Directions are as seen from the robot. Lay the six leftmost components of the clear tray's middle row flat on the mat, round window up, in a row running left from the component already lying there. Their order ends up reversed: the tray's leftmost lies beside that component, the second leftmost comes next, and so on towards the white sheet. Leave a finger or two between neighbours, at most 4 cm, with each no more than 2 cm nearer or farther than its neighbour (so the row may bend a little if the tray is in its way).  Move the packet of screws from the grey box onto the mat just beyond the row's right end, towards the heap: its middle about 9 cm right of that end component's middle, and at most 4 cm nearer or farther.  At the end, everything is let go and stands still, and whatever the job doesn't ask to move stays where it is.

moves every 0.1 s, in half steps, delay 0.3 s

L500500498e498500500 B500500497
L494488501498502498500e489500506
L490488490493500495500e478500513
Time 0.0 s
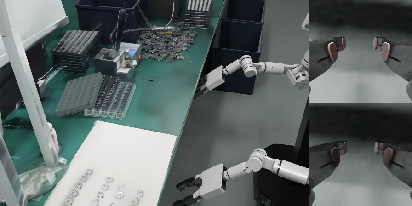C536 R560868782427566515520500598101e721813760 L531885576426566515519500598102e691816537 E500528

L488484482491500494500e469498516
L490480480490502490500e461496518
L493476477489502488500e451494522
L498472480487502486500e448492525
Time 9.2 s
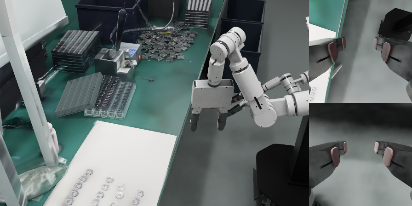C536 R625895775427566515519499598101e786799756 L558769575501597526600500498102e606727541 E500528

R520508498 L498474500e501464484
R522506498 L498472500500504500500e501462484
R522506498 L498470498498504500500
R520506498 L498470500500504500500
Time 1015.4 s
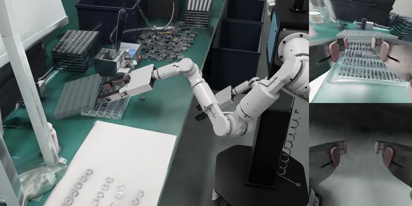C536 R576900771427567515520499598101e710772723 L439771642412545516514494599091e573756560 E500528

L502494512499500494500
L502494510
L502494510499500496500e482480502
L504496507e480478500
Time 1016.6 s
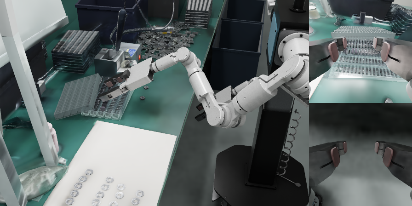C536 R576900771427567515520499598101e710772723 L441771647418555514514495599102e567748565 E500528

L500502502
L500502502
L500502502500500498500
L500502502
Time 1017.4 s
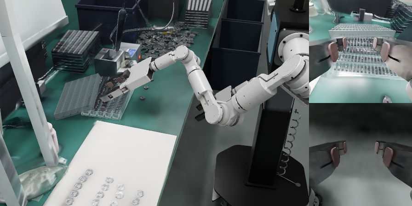C536 R576900771427567515520499598101e710772723 L441773647419557514514496599102e566746566 E500528

hold
hold
hold
hold
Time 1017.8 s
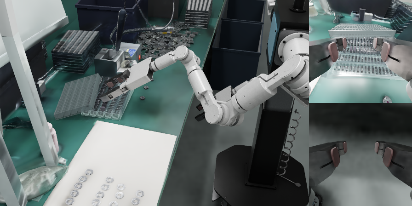C536 R576900771427567515520499598101e710772723 L441773647419557514514496599101e566746566 E500528

hold
hold
hold
hold
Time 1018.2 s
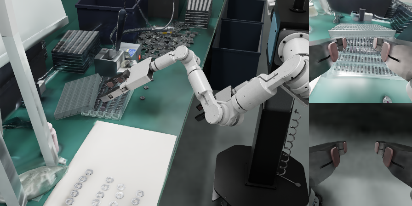C536 R576900771427567515520499598101e710772723 L441773647419557514514496599101e566746566 E500528

hold
hold
hold
hold
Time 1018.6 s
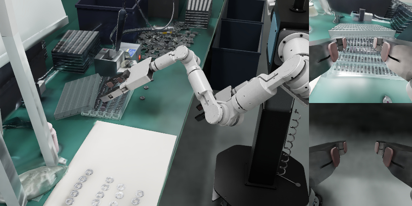C536 R576900771427567515520499598101e710772723 L441773647419557514514496599100e566746566 E500528

hold
hold
hold
hold
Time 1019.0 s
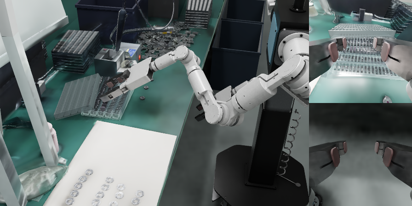C536 R576900771427567515520499598101e710772723 L441773647419557514514496599100e566746566 E500528

hold
hold
hold
hold
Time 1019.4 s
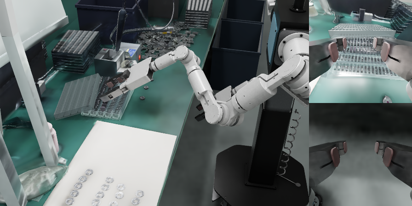C536 R576900771427567515520499598101e710772723 L441773647419557514514496599100e566746566 E500528

hold
hold
hold
hold
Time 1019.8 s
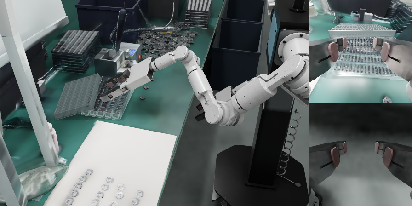C536 R576900771427567515520499598101e710772723 L441773647419557514514496599101e566746566 E500528

hold
hold
hold
hold
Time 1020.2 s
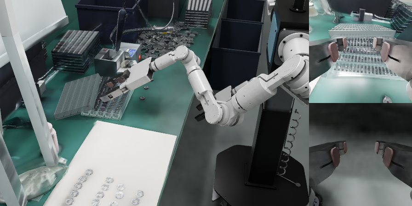C536 R576900771427567515520499598101e710772723 L441773647419557514514496599102e566746566 E500528

hold
hold
hold
hold
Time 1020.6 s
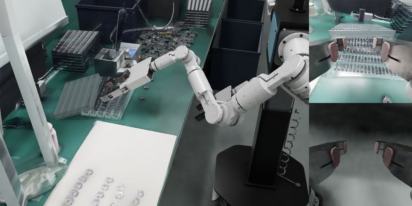C536 R576900771427567515520499598101e710772723 L441773647419557514514496599102e566746566 E500528

hold
hold
hold
hold
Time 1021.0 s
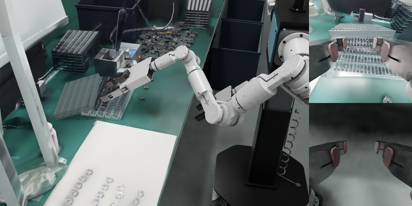C536 R576900771427567515520499598101e710772723 L441773647419557514514496599101e566746566 E500528

hold
hold
hold
hold
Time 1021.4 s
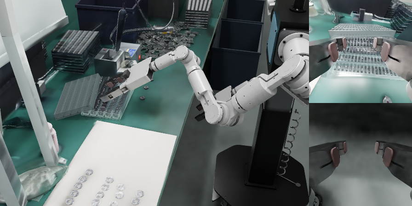C536 R576900771427567515520499598101e710772723 L441773647419557514514496599101e566746566 E500528

hold
hold
hold
hold
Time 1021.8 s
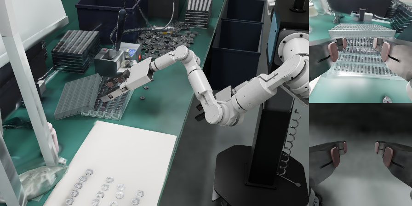C536 R576900771427567515520499598101e710772723 L441773647419557514514496599101e566746566 E500528

hold
hold
hold
hold
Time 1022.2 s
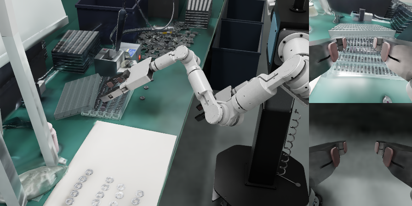C536 R576900771427567515520499598101e710772723 L441773647419557514514496599100e566746566 E500528

hold
hold
L500502500
L500504500
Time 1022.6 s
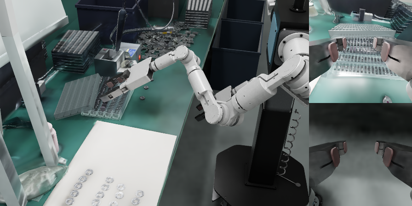C536 R576900771427567515520499598101e710772723 L441773647419557514514496599101e566746566 E500528

L500504500
hold
hold
hold
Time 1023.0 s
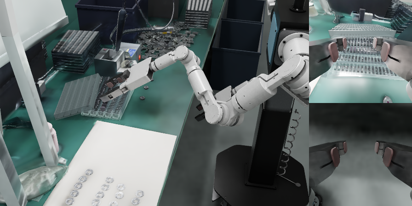C536 R576900771427567515520499598101e710772723 L441773647419557514514496599101e566746566 E500528

hold
hold
hold
hold
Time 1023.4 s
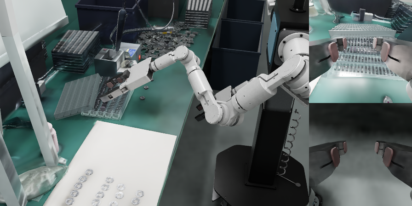C536 R576900771427567515520499598101e710772723 L441773647419557514514496599102e566746566 E500528

hold
hold
hold
hold
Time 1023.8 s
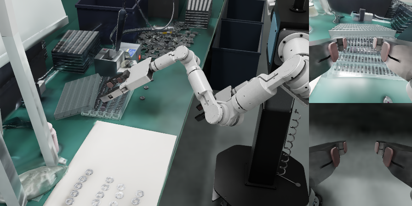C536 R576900771427567515520499598101e710772723 L441773647419557514514496599102e566746566 E500528

hold
hold
hold
hold
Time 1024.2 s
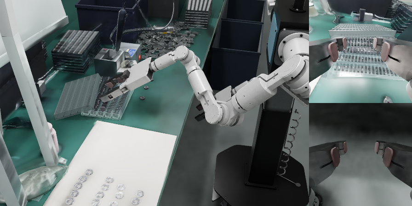C536 R576900771427567515520499598101e710772723 L441773647419557514514496599102e566746566 E500528

hold
hold
hold
hold
